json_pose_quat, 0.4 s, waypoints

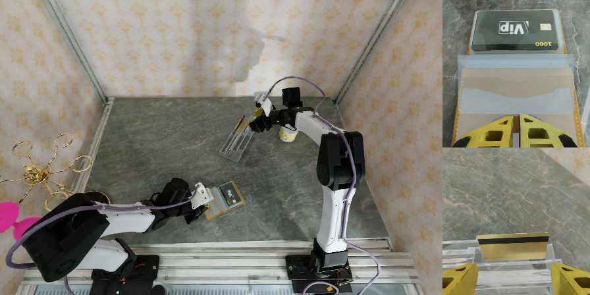R 532 -120 109, 40 73 -56, 87 -50 -2, 53. L 202 57 17, 32 -67 -66, -90 -43 -1, 0. Camera -100 21 829, 56 -2 -83, 0 -100 2
{"right": {"position": [0.532, -0.120, 0.109], "rotation": [0.245, -0.765, -0.439, -0.403], "gripper": 0.053}, "left": {"position": [0.202, 0.057, 0.017], "rotation": [0.216, 0.769, -0.490, 0.348], "gripper": 0.000}}

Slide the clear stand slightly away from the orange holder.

{"right": {"position": [0.500, -0.114, 0.127], "rotation": [0.170, -0.814, -0.482, -0.276], "gripper": 0.014}, "left": {"position": [0.196, 0.064, 0.005], "rotation": [0.206, 0.781, -0.491, 0.326]}}
